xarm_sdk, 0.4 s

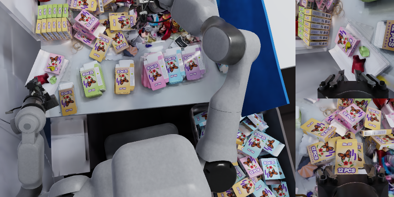R 662 -70 92, 22 49 -84, 97 -10 20, 77. L 476 379 74, 70 12 -71, -70 -12 -71, 24. Camera 109 -29 1145, 17 -4 -98, -21 -98 0
right.set_servo_cartesian([662.0, -69.5, 91.8, 166.5, -30.3, 91.2])
right.set_gripper_position(746)
left.set_servo_cartesian([476.2, 378.5, 73.8, -135.1, 0.2, -80.3])
left.set_gripper_position(236)

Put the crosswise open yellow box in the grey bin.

right.set_servo_cartesian([664.1, -64.7, 82.5, 167.0, -30.3, 91.5])
right.set_gripper_position(752)
left.set_servo_cartesian([476.2, 378.5, 73.7, -135.0, 0.2, -80.3])
left.set_gripper_position(233)
